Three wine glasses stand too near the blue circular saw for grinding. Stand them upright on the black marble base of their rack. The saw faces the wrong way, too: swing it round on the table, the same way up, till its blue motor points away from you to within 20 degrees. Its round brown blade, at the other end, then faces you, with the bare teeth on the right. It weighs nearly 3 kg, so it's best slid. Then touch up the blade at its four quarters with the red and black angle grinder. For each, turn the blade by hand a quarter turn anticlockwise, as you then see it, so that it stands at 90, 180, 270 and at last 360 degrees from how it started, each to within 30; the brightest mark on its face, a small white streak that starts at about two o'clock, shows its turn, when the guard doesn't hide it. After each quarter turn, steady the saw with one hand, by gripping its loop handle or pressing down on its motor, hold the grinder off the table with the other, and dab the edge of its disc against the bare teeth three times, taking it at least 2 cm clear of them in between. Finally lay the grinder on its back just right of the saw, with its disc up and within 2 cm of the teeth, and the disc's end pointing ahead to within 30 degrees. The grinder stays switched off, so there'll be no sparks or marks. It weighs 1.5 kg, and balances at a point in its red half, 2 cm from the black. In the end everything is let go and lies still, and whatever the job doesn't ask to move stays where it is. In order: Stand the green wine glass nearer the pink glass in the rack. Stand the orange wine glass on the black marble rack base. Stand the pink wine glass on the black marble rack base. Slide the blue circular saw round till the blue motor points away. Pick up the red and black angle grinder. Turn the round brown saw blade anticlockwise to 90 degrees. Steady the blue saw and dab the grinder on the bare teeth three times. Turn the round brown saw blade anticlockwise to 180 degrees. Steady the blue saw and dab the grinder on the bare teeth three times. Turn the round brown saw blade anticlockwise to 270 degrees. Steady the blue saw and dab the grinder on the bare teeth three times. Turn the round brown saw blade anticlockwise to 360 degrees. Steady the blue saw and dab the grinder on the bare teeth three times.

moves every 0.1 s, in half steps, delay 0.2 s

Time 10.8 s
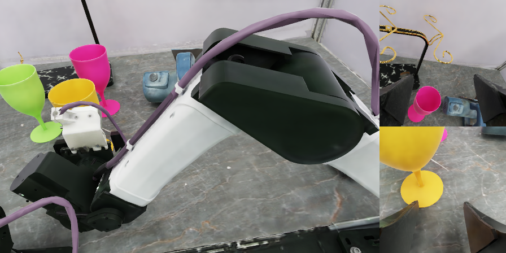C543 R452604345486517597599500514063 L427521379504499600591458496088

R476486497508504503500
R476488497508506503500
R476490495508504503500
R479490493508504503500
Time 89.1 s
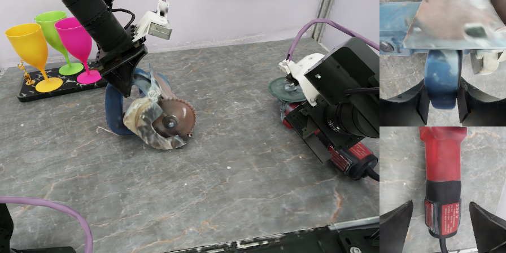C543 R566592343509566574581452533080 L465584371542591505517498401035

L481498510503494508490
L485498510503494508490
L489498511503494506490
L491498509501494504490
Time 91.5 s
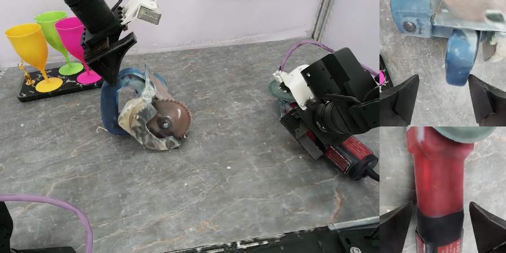C543 R570604353512569571580451534080 L458574376534593515522508403072

R490498513507494505500 L541494459479512487500
R495502507503496504500 L543498461479512487500
R498504504 L543506463479512487500
R500506502 L543508463479512489500
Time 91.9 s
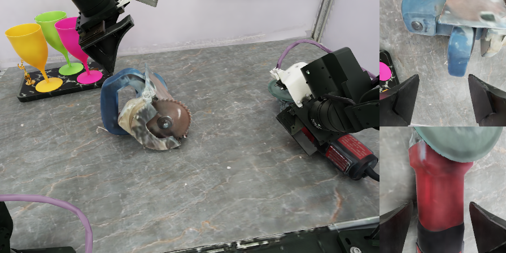C543 R568604357509566574581451534080 L458567376535592516522509403072

R500506500 L545512465479512489500
R498504502 L544512467479512489500
L544516469479512489500
R500502502500500500490 L544524469477512489500
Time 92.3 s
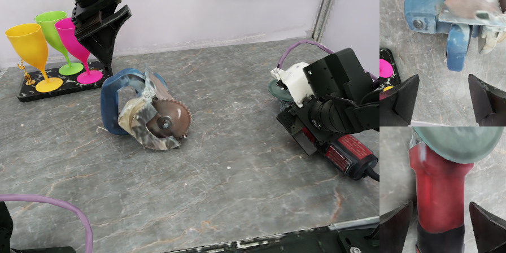C543 R568605357507566575581452534080 L458563376535592517522509403072

R500500500500500500490 L546532469477514489500
R502500500500500500493 L546538471477514489500
L546540473477512489500
L548540474477512489500
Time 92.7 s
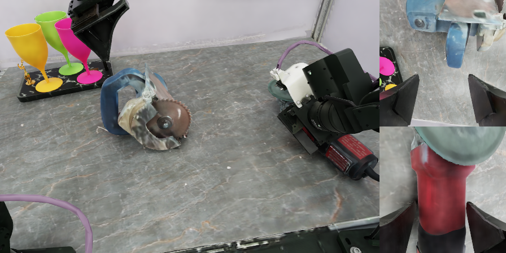C543 R568605357507566575581453535071 L458561375535592517522509403072

L547540476479512489500
R500500500500500500460 L543538477481512490500
R500498500500500500460 L530528482485508490500
R498500498498500500460 L516518486489504493500
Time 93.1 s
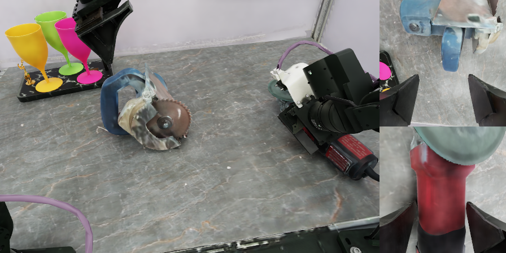C543 R568605357507566575581452535067 L461563374537592512520505402072

R496500498498500502460 L505512491492502497500
R496500498498500502460 L501508494
R496500498 L499506496
L498502498
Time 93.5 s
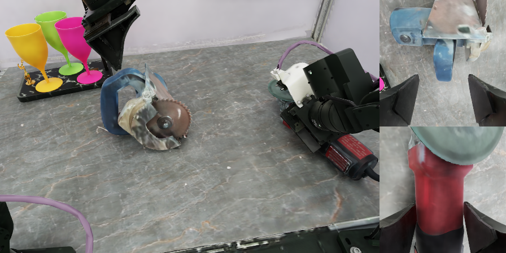C543 R568605357508566575580452535063 L464565372541591507518499402072

L498500500
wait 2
R498490498 L513498496498500502500
R500478498 L529496492494498503500
R500460500 L555496483487496506494
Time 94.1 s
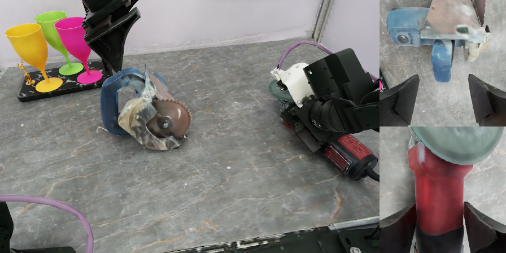C543 R568605357508566575580452535063 L464566372541591506518498402072

R500442504 L575490479485492508494
R499428512506500499490 L577486479487490508500
R497410524514500500490 L575490477489484507495
R495392538522502501490 L569496476491482507500
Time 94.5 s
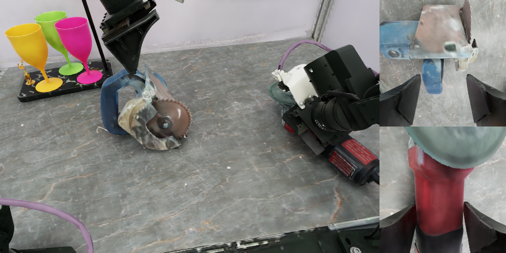C543 R568605354507571570581455538062 L472567369540592499515492401067

R491376553530502502490 L569498478493480505500
R489368569534500500490 L577502481500478504500
R486372583542500503490 L553498494504482502500
R485378591548502504490 L527494507508484501500
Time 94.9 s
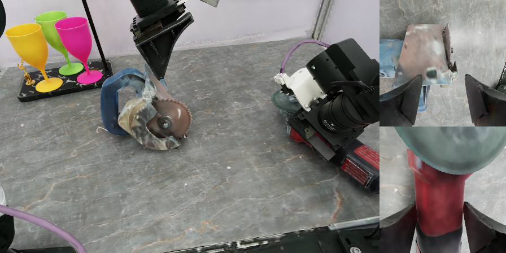C543 R570604347507580560579459546062 L485568363538592493517485403063

R484382597554504505490 L507492521510486499500
R486384597554504505490 L499492528510488499500
R484384599556504505490 L497492526510490499500
R483384601556504505490 L497492524510492501500
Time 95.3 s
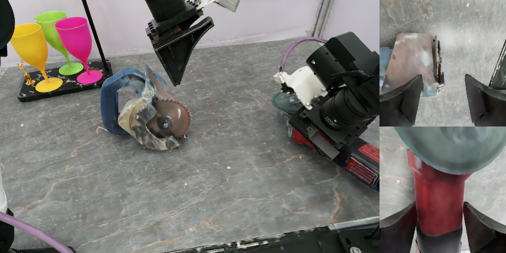C543 R570602345507583555578461550062 L492569359536593491521482404063

R484386599556506507490 L497492522510494499500
R486388595550504504490 L525498509510492497500
R491400586540502501490 L553504496509490495500
R498422582525490495490 L550504490506492497500
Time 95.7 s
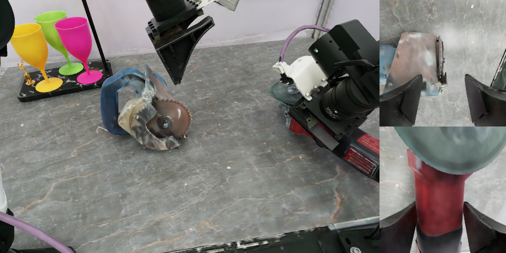C543 R568597349504580560577459549062 L492569360536593495524485404063

R502444579511478489490 L538504485
R505462575502466486490 L518504486
R497474574494454485490 L505504493
R491476571493446489490 L503504492
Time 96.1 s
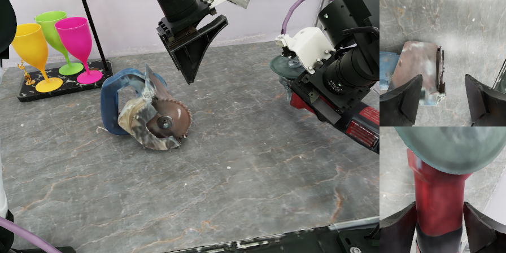C543 R570587357504576564573454550062 L497569361538593500528488405063

R489472575495442493490 L503504492
R488466577499438496490 L501504492
R490464577500438496490 L503502492
R490466577500436498490 L503500492
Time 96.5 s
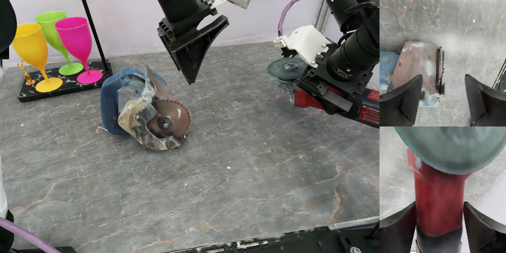C543 R573587362498584554558457569062 L497569361538593500529488405063

R493470574500434500490 L503498494
R493474570500436502490 L502496496
R490476563502440502490 L500496500
R485480555503448504490 L500494500
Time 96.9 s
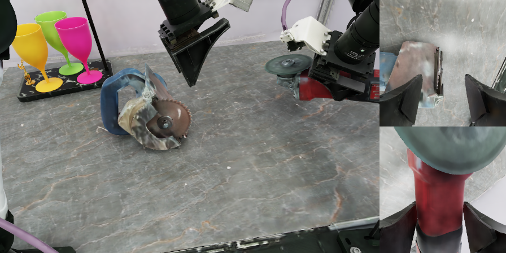C543 R577584369489589545537462585062 L498570360537593499529488405063

R480482548503454506490 L500494500
R478484544505460511490 L500494500
R479486540504466513490 L500494500
R479486540504470513490 L500496500
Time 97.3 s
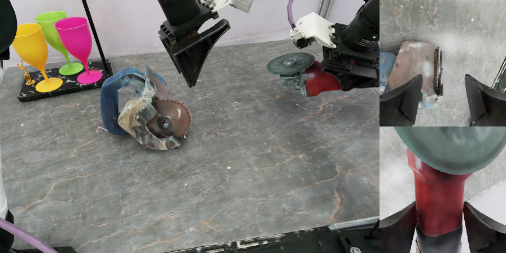C543 R580582373484592537518466592062 L498570360537593499529488405063

R479486538504472513490 L500494500
R477488537506474515490 L500494500
R472490531508480515490 L500496500
R471492527508486517490 L500496500
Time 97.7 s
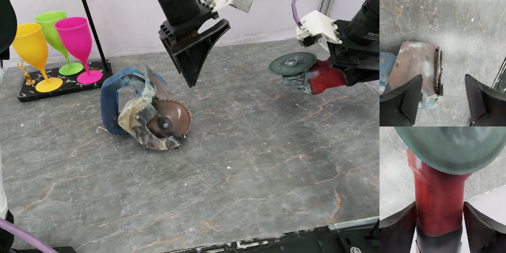C543 R582581376482593532506469595062 L498570360537593499529488405063

R467494522508490517490 L500496500
R467494522508492519490 L500496500
R467494524508494519490
R467492524510494519490
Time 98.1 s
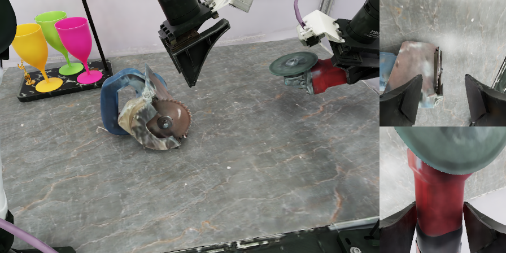C543 R582581376481593531502469595062 L498570360537593499529488405063

R469492524510494517490
R473492521508496515490
R477492519508496513490
R484494514507498509490
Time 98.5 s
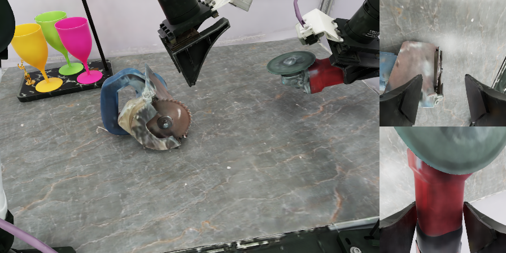C543 R581581377478592531501469595062 L498570360537593499529488405063

R489496509505498507490
R494496503
hold
hold
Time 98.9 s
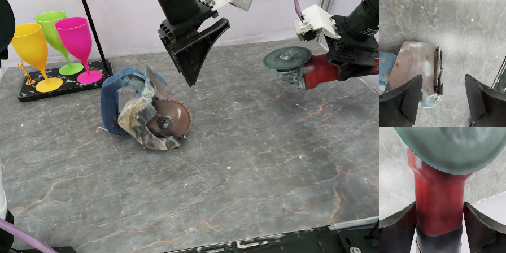C543 R579580379473590533501466594062 L498570360537593499529488405063

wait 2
L504512502500502504500
L508526501499502508500
L514554504498502518500
L522582505495504528500
L521594507494502530500
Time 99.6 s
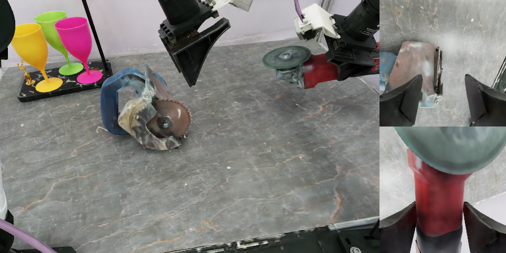C543 R578580379473590533502466594062 L498570360537593500528488405063

L521606511492502533500
L515604510494500535500
L515592512496500532500
L502588502496500530500
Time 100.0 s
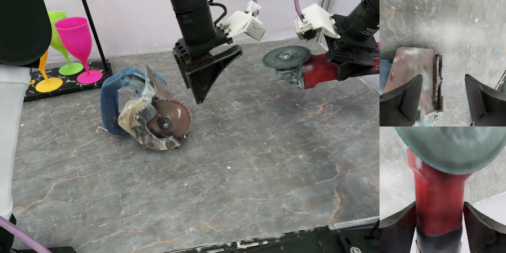C543 R578580379473590533502466594062 L501579359527596496526489404063

L491580493497498526500
L485568492497498522500
L485562492496498520500
L485558492496498518494
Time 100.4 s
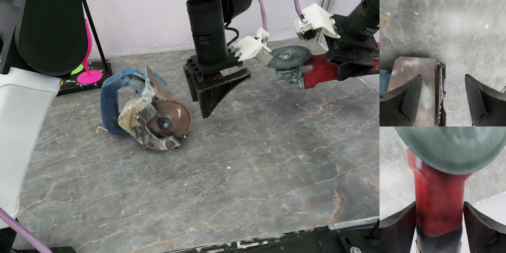C543 R578580379473590533502466594062 L504590360516599496526492404063

L485558490494498515494
L481560488494500515495
L481558488494500515500
L485554488494500513500
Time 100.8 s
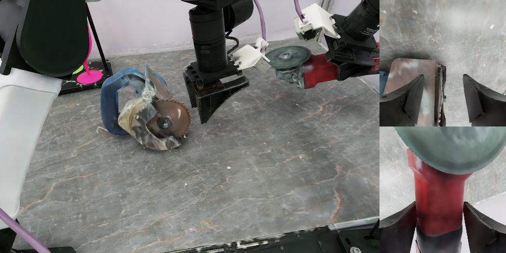C543 R578580379473590533502466594062 L503593360513599496527493404057

L487550490496500514500
L485548488497500512500
L485544490497500512500
L485538490495500511500
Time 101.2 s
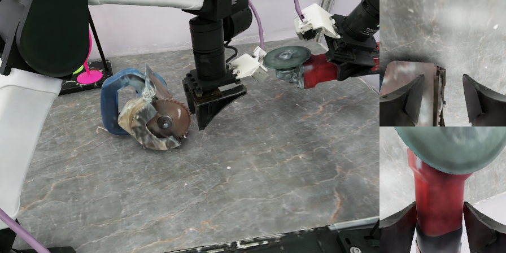C543 R578580379473590533502466594062 L502597359511599496527493404056

L491526495497500510500
L491524495497500510500
L491524495497500510500
L491524495497500510500
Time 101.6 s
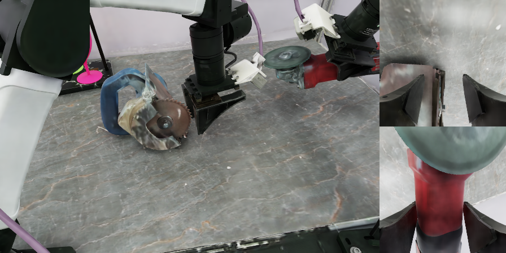C543 R578580379473590533502466594062 L502599358510599495527493404056

L491524493495500509500
L493522493495498507500
L493516495495498505500
L496506498
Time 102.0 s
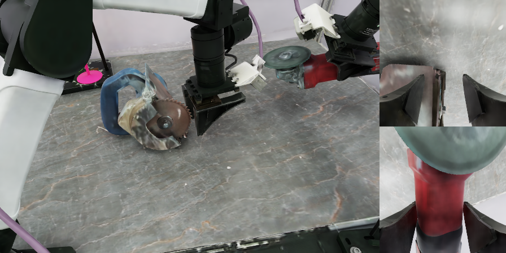C543 R578580379473590533502466594062 L501601358508600495527493404056

hold
hold
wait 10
L498498500500500500460
L498498500500500500460
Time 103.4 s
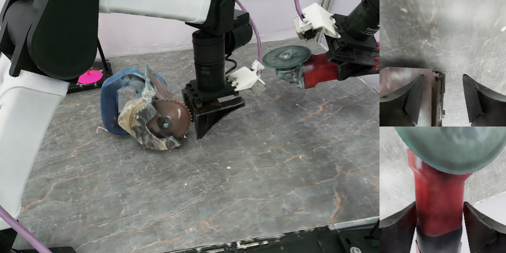C543 R578580379473590534502466594062 L501602358506600494528492404056

L500498500500500500462
L500498500500500500488
L500498500500500500493
L501498494
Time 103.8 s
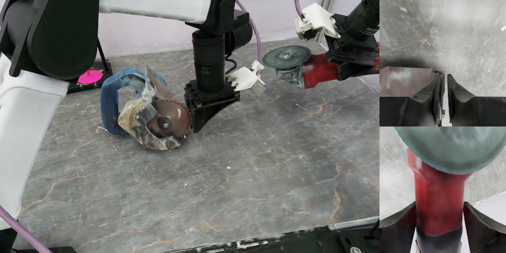C543 R578580379473590534502466594062 L501602357506600494528492404012

L501498492
L501498492
L501498492
L501480494499500492500
L500464496500500484500
L497448496501500478500
L495434495501500472500
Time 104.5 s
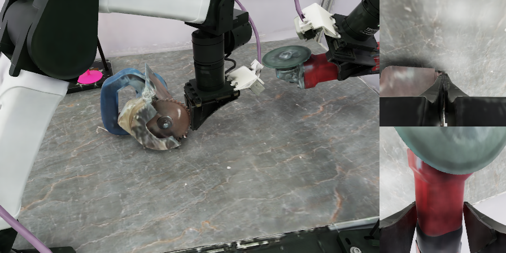C543 R578580379473590534502466594062 L500602358506600495528494404002

L491426493502500470500
L483426494502500470500
L477436493502500470500
L475444493501500472500
